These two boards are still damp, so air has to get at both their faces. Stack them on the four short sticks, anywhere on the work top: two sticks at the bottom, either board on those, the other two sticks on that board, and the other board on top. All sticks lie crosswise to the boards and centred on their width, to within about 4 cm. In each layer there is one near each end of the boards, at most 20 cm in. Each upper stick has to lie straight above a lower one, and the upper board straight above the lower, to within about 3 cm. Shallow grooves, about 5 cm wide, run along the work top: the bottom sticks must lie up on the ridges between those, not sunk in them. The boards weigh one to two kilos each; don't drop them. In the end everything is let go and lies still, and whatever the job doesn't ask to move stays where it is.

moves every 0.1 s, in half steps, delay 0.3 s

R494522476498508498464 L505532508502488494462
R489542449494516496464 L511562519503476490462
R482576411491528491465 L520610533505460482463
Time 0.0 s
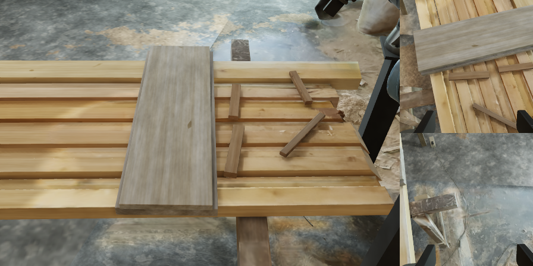C541 R602570601452587511525502597088 L557573420456589512525499597088

R477590394489536489480 L523630540505452478479
R472604378489540487494 L527652546508444474494
R472606378489542487500 L525656546508442474500
R474608376489540487500 L527656546508442476500
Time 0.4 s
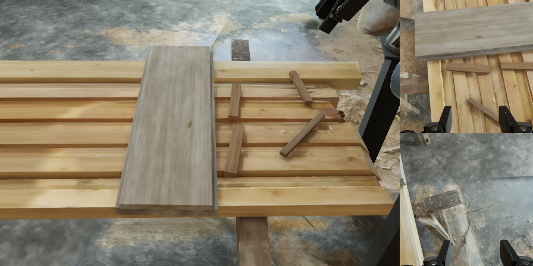C541 R600579590456589513536505593055 L559586424461592507508495600052

R474608376489542487500 L527656546508444474500
R472606374489540487500 L529656548506444474500
R472608374487542487500 L527658548506442474500
R472608374487540487500 L527652546506444476500
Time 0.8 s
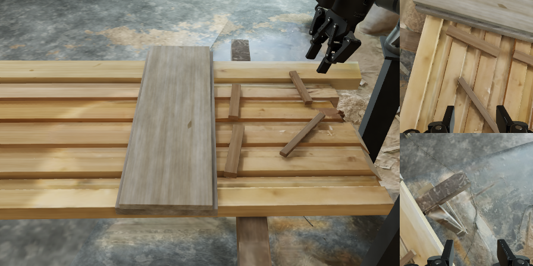C541 R595598568467593516559507580052 L564614432475597500471492595049

R472608374487542487500 L525648544508444476500
R472608374489540487500 L522618537507456480500
R472608374489542487500 L518594531505464484500
R470606372487540489500 L509548517503484492500
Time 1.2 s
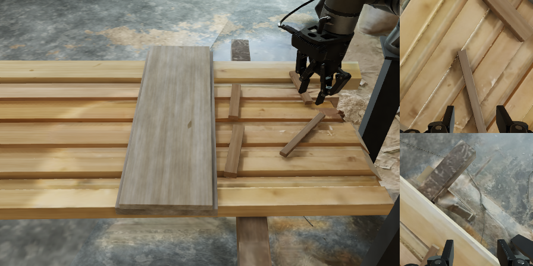C541 R590617545479597515578508562052 L569642441491600498439496579049

R470604372487542489500 L504522506500492496500
R472602376487540489500
R474598380489538487500
R478580402491530489500
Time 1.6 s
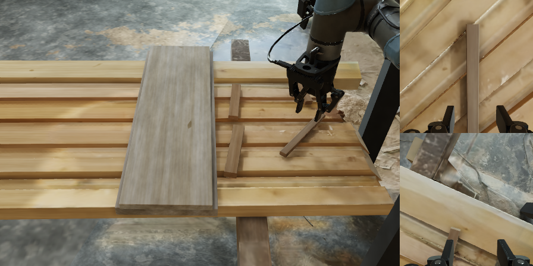C541 R585637523490599512592505539052 L571657445500600500424500565049

R481564421493524492500
R491532459496514498500
R495514482498506500500
hold
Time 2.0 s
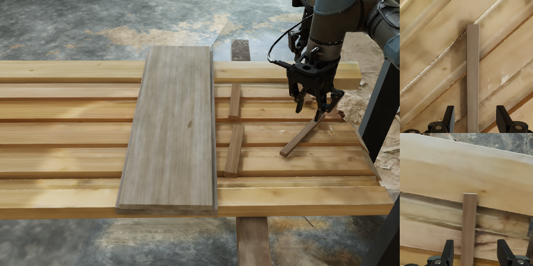C541 R580653503499600507598500518052 L571657445500600500424500565049

hold
hold
R500526500 L502526502
R500550500 L502552502
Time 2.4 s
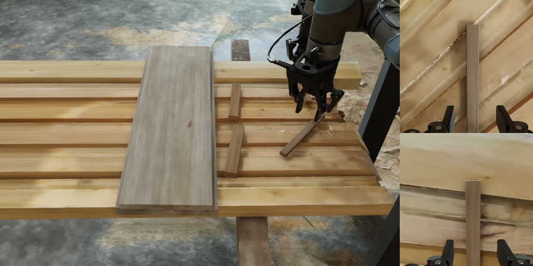C541 R580656499500600505599499513052 L571657445500600500424500565049

R500564500 L504566500
R500556500 L504560500
R500544502 L502546500
R500536502 L502538500
R500526500 L502526500
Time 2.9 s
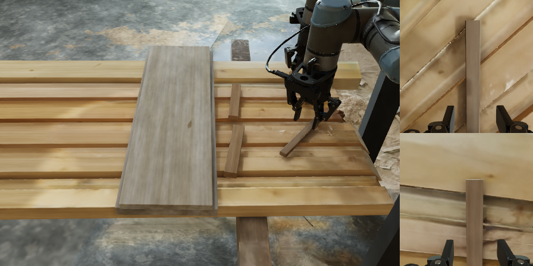C541 R579664499500600505599500513052 L571665445500600500424500565049

R500522500 L502520500
R500512500500500502460 L502510500500502500460
R500506502500500502460 L502504500500502500460
R502500500500500502460 L502502500500502500460
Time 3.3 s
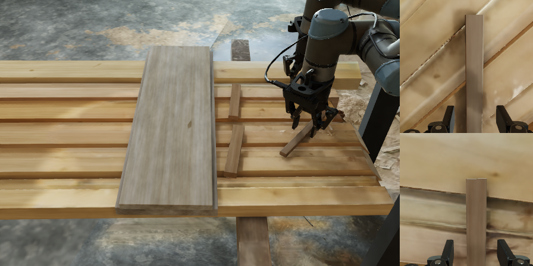C541 R579670499500600505599500513052 L571671445500600500424500565049

R500500500500500500463 L502500500500500500469
R500500500500500500478 L502500500500500500481
R500500500500500500478 L502500500500500500481
R500472500500500500478 L502476500500500500481
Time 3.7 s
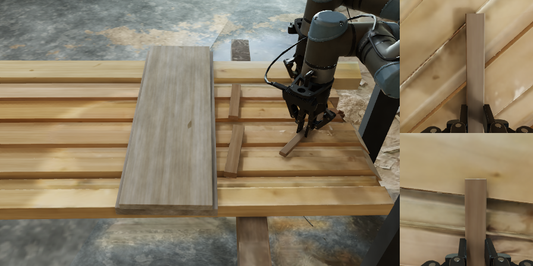C541 R580671499499600505599500513023 L571672445500600500425500566019

R500446500 L500448500
R498428498 L498428500
R498432498 L498430500
R500458498 L498458500
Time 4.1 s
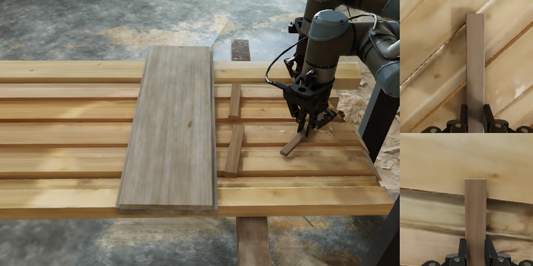C541 R580669499499600505599500513022 L572670445500600500425500566019

R500480500 L498480500
hold
hold
hold
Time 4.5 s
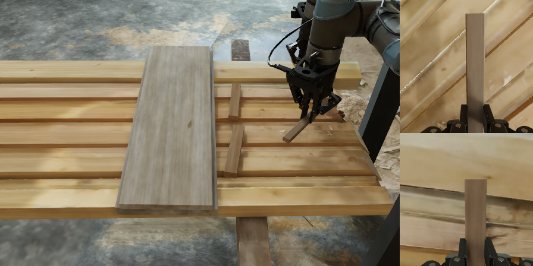C541 R580658499499600505599500513022 L572660445500600500425500566019

R493500510500484498490 L493500484500514500490
R489502519500468498490 L490502467500530500490
R480502533500444496490 L484506443500552500490
R475504539500432496490 L482508431500562500490
R471506546500422496490 L481510419502572500490
R471504546500420496490 L481510417502574500490
